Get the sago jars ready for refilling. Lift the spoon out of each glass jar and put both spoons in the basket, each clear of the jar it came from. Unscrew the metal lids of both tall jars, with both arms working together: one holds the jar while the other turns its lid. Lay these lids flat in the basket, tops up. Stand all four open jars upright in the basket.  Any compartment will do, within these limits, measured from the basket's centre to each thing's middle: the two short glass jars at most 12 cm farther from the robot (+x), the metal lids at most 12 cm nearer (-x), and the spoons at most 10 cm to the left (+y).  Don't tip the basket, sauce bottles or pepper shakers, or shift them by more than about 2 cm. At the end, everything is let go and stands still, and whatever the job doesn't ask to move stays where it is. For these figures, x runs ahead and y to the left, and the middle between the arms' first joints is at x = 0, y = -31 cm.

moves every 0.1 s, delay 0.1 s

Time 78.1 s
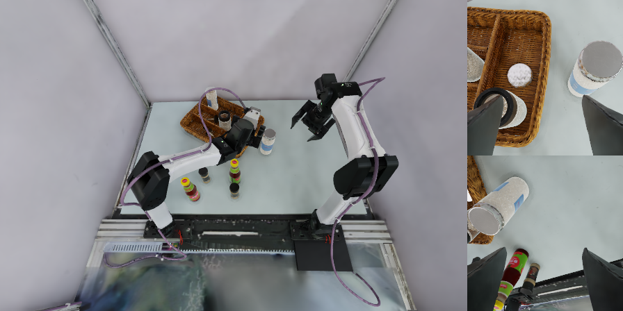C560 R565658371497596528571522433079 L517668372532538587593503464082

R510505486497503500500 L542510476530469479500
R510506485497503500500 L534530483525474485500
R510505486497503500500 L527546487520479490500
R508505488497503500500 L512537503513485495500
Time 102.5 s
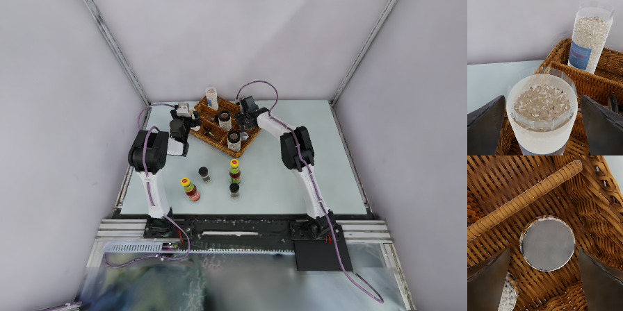C560 R510706419487576564592484537070 L441684421505497600600496495078

R503473482498500499500 L500478501498500500500
R503457483 L500482501494500501500
R502444486 L500489501490500501500
R507439478498500498500 L499501481482500502500
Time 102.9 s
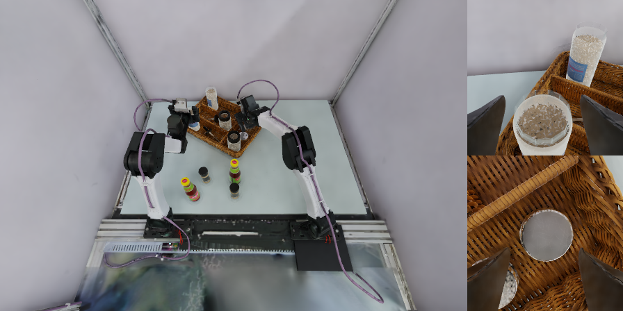C560 R511702417488578561592485537070 L441675421505497600600496495078

R511436468498500498500 L497512462476500503500
R519431452498500497509 L495510443473500503505
R525424443499500497509 L494508432472500503505
R526418444502500499513 L494498435477500503506
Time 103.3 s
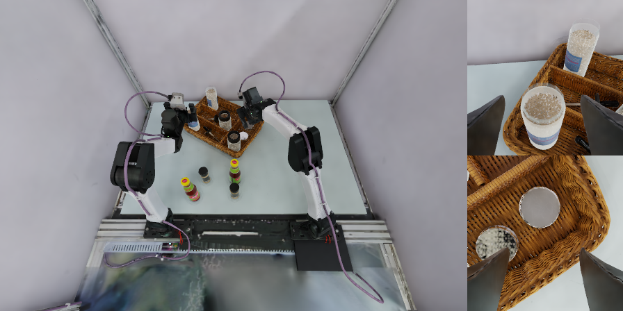C560 R515685408489579560592485537078 L439666409505511599600496495082

R525417448504500501506 L494490439481500502500
R521434458504500501500 L495500452483500502500
R517452466 L497512462483500502500
R511479477 L498529478484500502500
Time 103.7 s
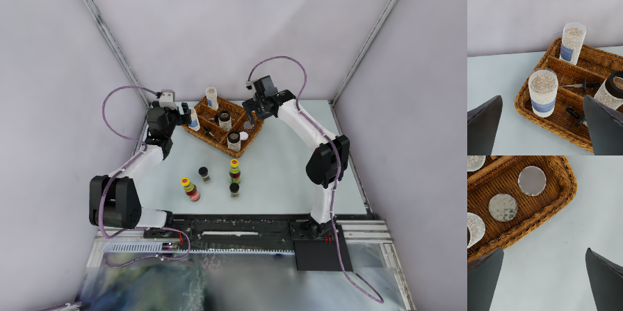C560 R521660396486574566592486535084 L438651394505515599600496495084

R507497484497500497500 L499537488485499502500
R505502489497500498500 L500534495488499502500
R503501492 L500529497490499502500
R503498493 L500526498492500501500
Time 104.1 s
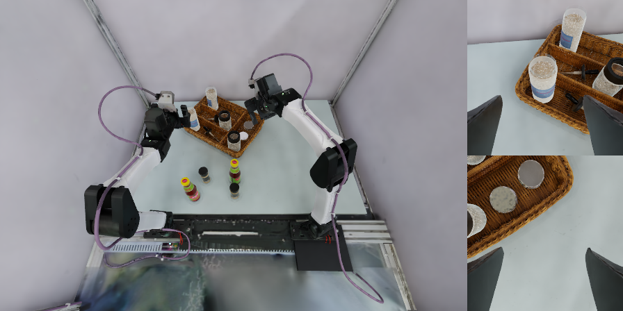C560 R522660394487575565592485536084 L438654391505521598600497495084

R502496493 L499524498493500501500
R502496494 L499522499494500501500
R502496495 L499519500495500501500
R501495497 L499513501496500501500
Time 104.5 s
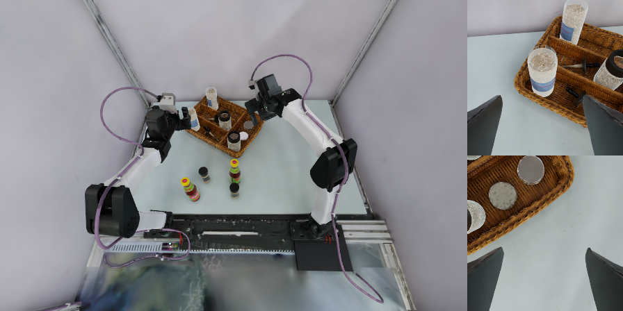C560 R523660393488576563592485536084 L438658391505525597600497495084

R500496498 L499505500
hold
L500497500
L500496501
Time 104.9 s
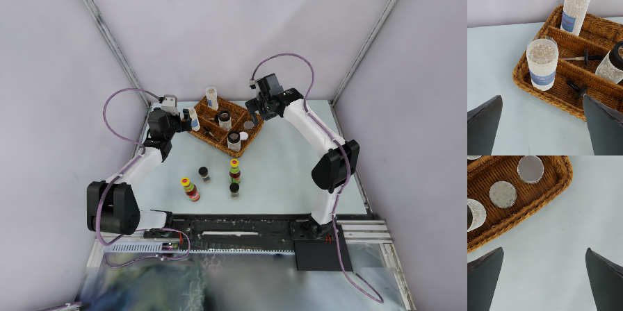C560 R523659392488576564592485536084 L438661391505529596600498496084

L500496501
L500496501
L500496500
L500496500
L500496501
L500496501
L500497500
L500496501
L500496501
L500497500
L500497500
L500497500
L500497501
L500497501
L500497501
L500497500
L500497500
L500497500
L500497500
L500497500
L500497500
L500498500
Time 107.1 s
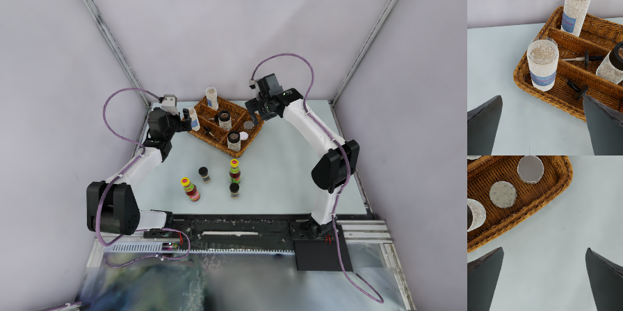C560 R523659392488576564592485536084 L438660391505529596600498496084

done
